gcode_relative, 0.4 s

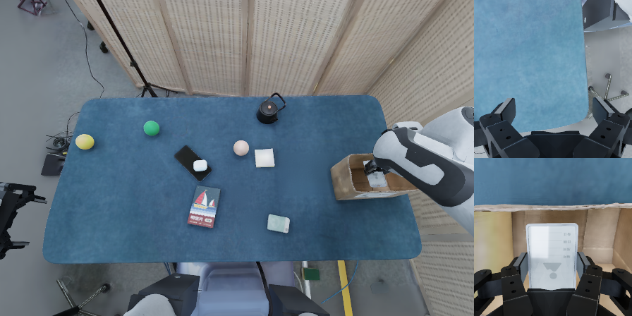R 530 -440 146, -1 0 -100, 17 -98 -1, 53. L 253 476 326, 0 0 -100, -100 1 0, 85. Camera 263 8 833, 36 4 -93, 11 -99 0

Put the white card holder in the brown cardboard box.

T1 G91 G1 X-0.3 Y-0.2 Z-47.9 A0.0 B0.0 C0.0 S12.8
